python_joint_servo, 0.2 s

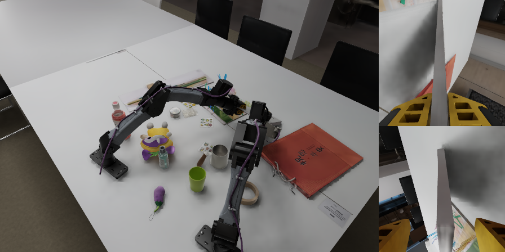R joints 19 124 87 4 12 107, 576 -149 125, 85 8 -53, -53 12 -84, 63. L joints -27 145 123 -8 9 -98, 603 -28 121, 69 -52 -50, 53 -11 84, 10. Camera -357 -445 956, 57 45 -69, 62 -78 0
right.servo_j([0.323, 2.156, 1.516, 0.070, 0.201, 1.863])
right.gripper.move(0.063)
left.servo_j([-0.479, 2.537, 2.146, -0.140, 0.148, -1.713])
left.gripper.move(0.010)

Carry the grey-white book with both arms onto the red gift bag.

right.servo_j([0.320, 2.178, 1.552, 0.038, 0.194, 1.868])
left.gripper.move(0.000)
